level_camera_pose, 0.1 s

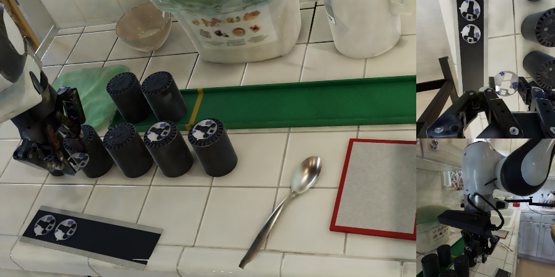R -403 573 578, 0 100 1, 39 -1 92, 38. Camera 708, -23 70 68, 95 31 0
R399643395500600501539499592038

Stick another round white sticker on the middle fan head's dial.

R404644406500600500537500593000
